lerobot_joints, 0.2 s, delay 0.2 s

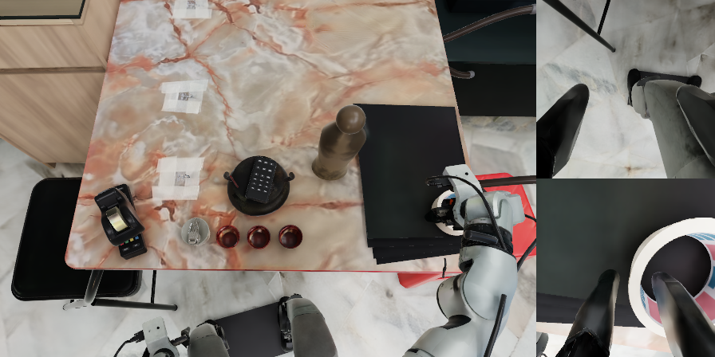R joints -47 -71 39 63 31 50 57, 237 -431 377, 18 1 -98, -7 -100 -2, 25. L joints -14 11 8 81 -3 -3 -5, 153 226 88, 36 9 -93, 12 -99 -5, 75. Camera 144 -33 1080, 35 -9 -93, -25 -97 0
{"right_j1.pos": -47.3, "right_j2.pos": -70.6, "right_j3.pos": 38.7, "right_j4.pos": 62.7, "right_j5.pos": 30.6, "right_j6.pos": 50.5, "right_j7.pos": 57.2, "right_grip.pos": 34, "left_j1.pos": -13.8, "left_j2.pos": 11.2, "left_j3.pos": 7.8, "left_j4.pos": 80.7, "left_j5.pos": -3.3, "left_j6.pos": -3.1, "left_j7.pos": -5.3, "left_grip.pos": 100}

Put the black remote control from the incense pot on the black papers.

{"right_j1.pos": -46.6, "right_j2.pos": -71.2, "right_j3.pos": 39.5, "right_j4.pos": 62.5, "right_j5.pos": 30.7, "right_j6.pos": 50.8, "right_j7.pos": 57.0, "right_grip.pos": 35, "left_j1.pos": -13.8, "left_j2.pos": 11.2, "left_j3.pos": 7.8, "left_j4.pos": 80.7, "left_j5.pos": -3.3, "left_j6.pos": -3.1, "left_j7.pos": -5.3, "left_grip.pos": 100}
